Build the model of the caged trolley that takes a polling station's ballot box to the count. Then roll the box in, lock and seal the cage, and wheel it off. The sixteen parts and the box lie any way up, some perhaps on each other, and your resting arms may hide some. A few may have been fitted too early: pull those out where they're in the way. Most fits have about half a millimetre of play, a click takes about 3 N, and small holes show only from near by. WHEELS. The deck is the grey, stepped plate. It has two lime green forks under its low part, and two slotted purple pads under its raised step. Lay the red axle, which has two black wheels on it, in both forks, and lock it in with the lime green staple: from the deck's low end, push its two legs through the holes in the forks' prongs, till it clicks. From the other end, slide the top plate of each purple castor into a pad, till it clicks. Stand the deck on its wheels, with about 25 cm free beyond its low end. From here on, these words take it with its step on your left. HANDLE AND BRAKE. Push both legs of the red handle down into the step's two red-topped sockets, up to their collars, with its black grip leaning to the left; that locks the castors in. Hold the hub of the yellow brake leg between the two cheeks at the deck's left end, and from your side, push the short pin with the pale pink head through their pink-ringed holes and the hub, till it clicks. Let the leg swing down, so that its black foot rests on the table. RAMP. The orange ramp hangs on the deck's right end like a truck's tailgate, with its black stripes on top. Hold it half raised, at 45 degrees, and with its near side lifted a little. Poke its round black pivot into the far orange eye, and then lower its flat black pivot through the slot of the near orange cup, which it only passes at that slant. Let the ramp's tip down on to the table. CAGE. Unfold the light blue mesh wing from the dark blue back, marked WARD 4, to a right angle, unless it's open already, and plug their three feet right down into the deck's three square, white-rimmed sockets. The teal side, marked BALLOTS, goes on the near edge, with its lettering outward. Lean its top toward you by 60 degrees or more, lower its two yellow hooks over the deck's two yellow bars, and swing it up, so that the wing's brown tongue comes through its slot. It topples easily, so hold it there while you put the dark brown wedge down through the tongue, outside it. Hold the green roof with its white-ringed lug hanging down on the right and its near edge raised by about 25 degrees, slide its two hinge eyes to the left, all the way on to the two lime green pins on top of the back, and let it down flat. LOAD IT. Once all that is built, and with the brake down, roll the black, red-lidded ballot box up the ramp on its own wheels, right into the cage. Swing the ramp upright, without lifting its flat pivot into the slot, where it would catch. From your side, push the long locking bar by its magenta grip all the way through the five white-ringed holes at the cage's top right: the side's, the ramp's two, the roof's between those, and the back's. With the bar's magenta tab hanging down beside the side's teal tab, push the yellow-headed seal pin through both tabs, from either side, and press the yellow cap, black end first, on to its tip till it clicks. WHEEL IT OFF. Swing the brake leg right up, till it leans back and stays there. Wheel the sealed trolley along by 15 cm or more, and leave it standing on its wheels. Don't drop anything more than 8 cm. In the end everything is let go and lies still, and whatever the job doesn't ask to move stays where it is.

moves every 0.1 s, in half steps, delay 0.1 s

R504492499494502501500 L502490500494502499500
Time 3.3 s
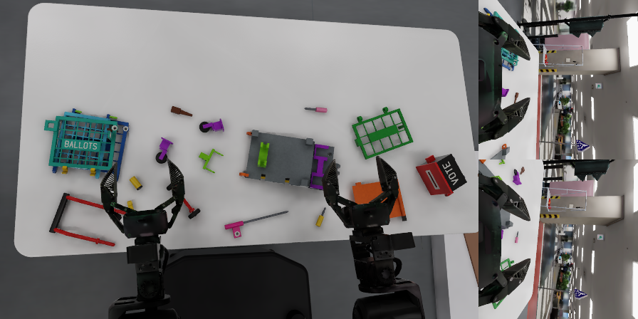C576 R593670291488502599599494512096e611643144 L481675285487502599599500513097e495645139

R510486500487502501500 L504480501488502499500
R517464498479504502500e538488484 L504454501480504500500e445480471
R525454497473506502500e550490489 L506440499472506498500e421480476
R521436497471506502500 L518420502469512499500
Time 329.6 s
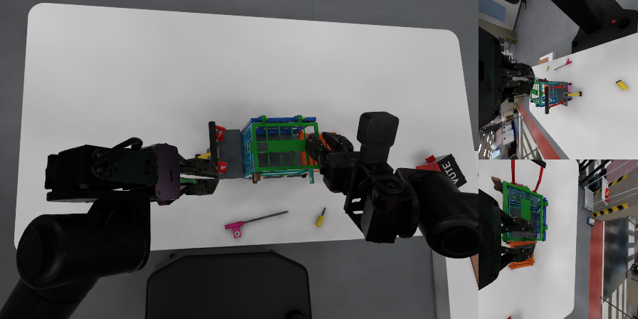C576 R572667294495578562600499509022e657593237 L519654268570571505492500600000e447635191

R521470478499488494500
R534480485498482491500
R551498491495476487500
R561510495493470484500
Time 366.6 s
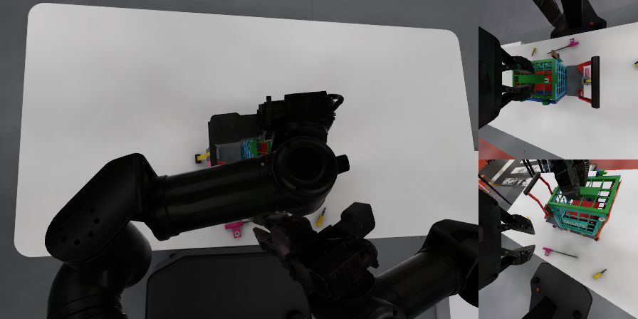C576 R537679248468593519539531413030e629632229 L556672287526597502492500600024e481615241

R493572484473524502500e484534464
R500550490484514500500e494516480
R503542495492506498500
R503546495494504499500
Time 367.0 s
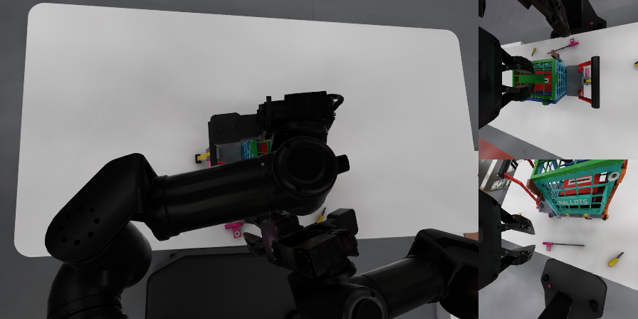C576 R534689246467594511527520406030e626638223 L556672287526597502492500600024e481615241

R504550491493504496500
R506542491493504496500
R504534493494502499500
R506530493
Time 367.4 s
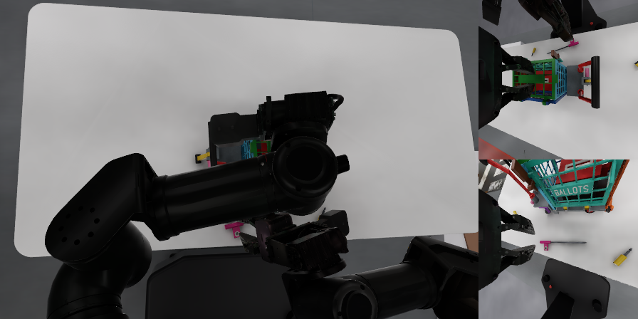C576 R533696246467594509524517404030e625641219 L556672287526597502492500600024e481615241

R508528493
R509526496
R509526496
R509526496
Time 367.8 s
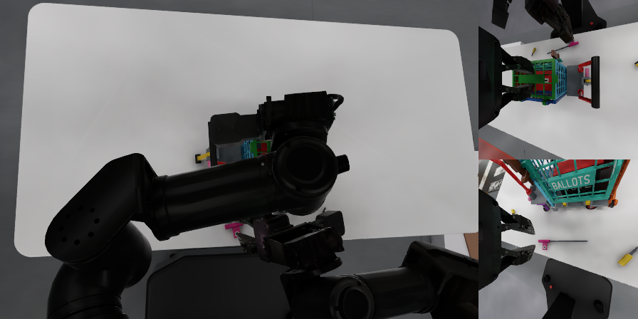C576 R533699246467594509523517404030e625642216 L556672287526597502492500600024e481615241

R510524494
R510518494
R509514496
R509512496
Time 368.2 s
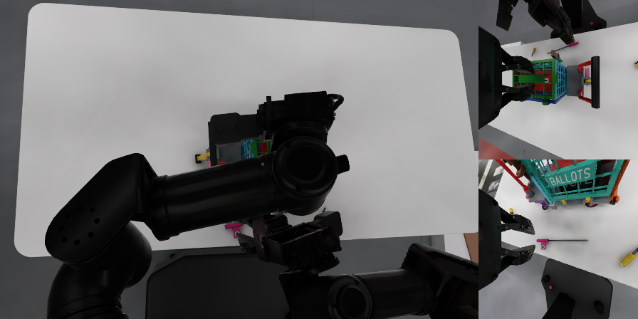C576 R533700245467594509523517404030e626643215 L556672287526597502492500600024e481615241

R509512496
R509510496
R509510496
R507508495
R505506497
R502504498
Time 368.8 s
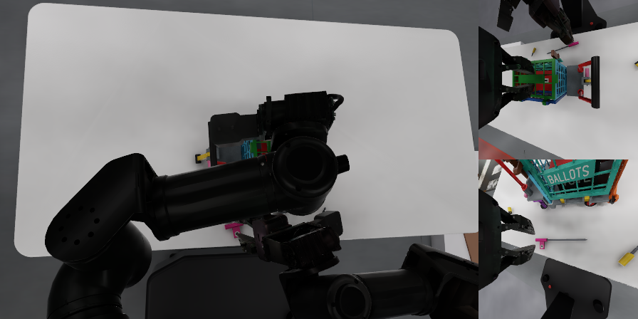C576 R534701245468594508524516404030e626643215 L556672287526597502492500600024e481615241

hold
hold
hold
R498506500
R496510501
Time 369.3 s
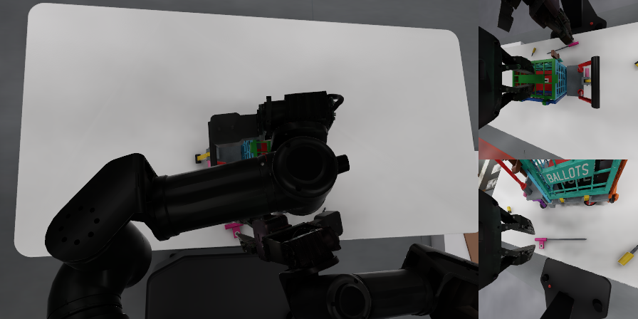C576 R534702245468595508524516404030e625643215 L556672287526597502492500600024e481615241

R489518504
R483520504498500500500
R487514503
R490510506
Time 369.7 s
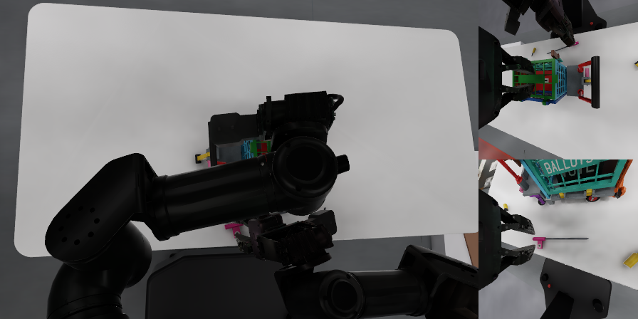C576 R533706245469595506524514404030e624644214 L556672287526597502492500600024e481615241

R491512504
R492512500
R491512502
R493506503
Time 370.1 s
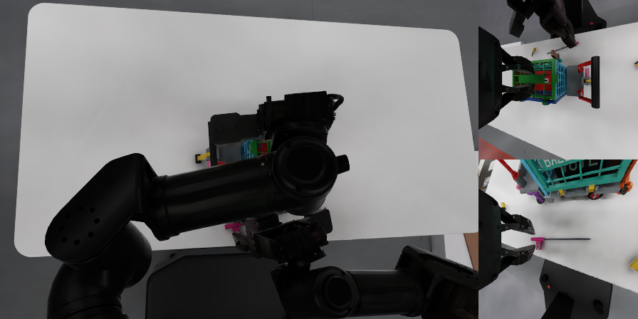C576 R532709245469595506524514404030e623645213 L556672287526597502492500600024e481615241

R493506503
R491508502
R493506503502500500470
R496502501502500500470
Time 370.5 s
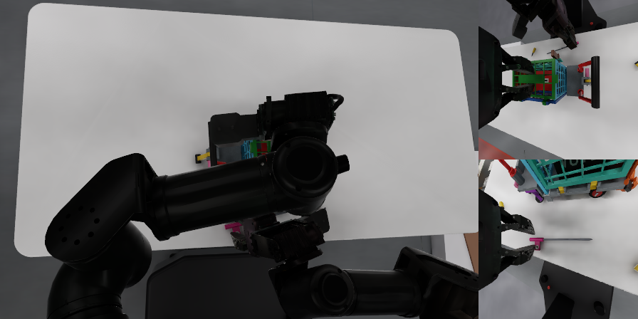C576 R531710245469595507524515404027e622645212 L556672287526597502492500600024e481615241

R498502500500500500478
R498502500500500500491
R500502500500500500491
R500502500500500500491
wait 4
R500492500
R500482500
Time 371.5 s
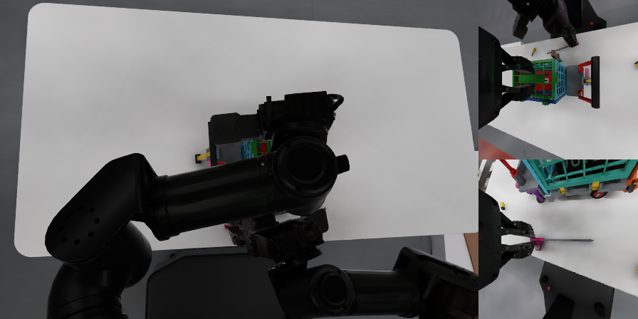C576 R531710246469595507524515404010e623645213 L556672287526597502492500600024e481615241

R507462497502494502491
R511448498505488507491
R526446495510478510491
R535446489511470513491
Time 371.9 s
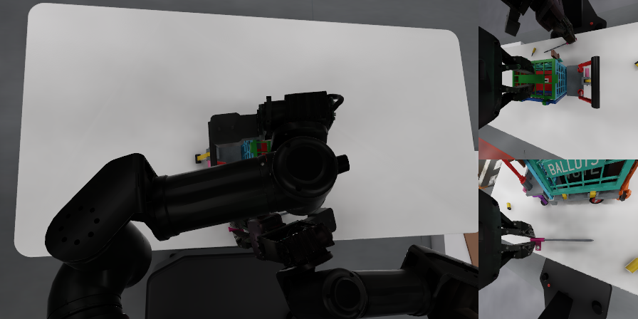C576 R533703244466594506530517406010e628643213 L556672287526597502492500600024e481615241

R544444487511468515491
R545444483511468517491
R549442484513468517491
R549442484513466517491
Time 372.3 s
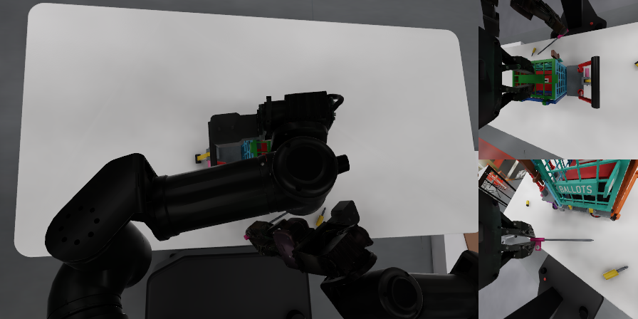C576 R541693240455589503549527417010e647635210 L556672287526597502492500600024e481615241

R549444484513466517491
R550444487513468515491
R552448487513468515491
R550450489513466515491
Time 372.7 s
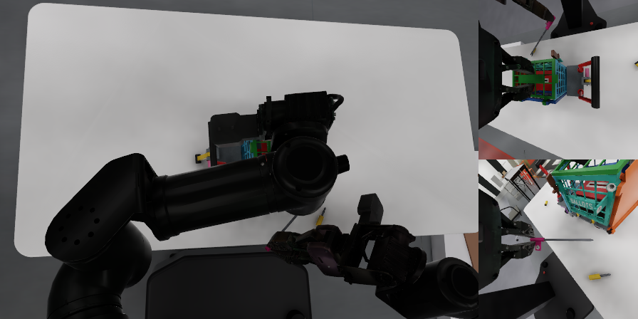C576 R550683235445583496563539434010e665621205 L556672287526597502492500600024e481615241

R551456493513466513491e550430476
R549460499515468514491e537440480
R548470498513468515491
R548476498511468515491
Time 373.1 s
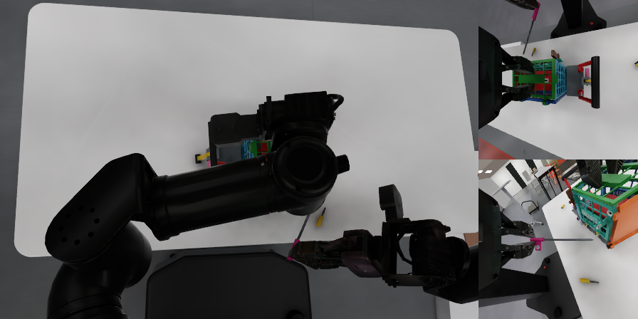C576 R560674231436576486573554458010e675607201 L556672287526597502492500600024e481615241

R546484506513468513491
R543488510513468513491
R539494511513468513491
R531500515511472513491
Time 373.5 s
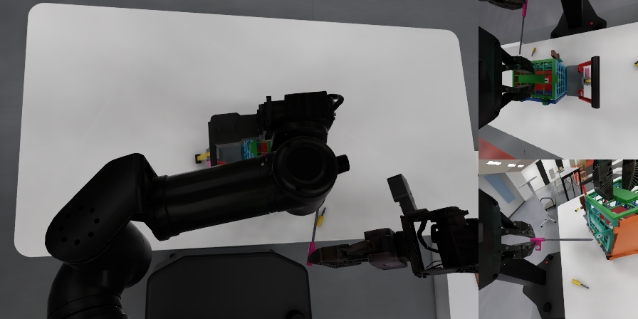C576 R569671230433571476574564480010e676603202 L556672287526597502492500600024e481615241

R520500513508480510491
R513500513507486508491
R512500511507486508491
R512502511507486508491
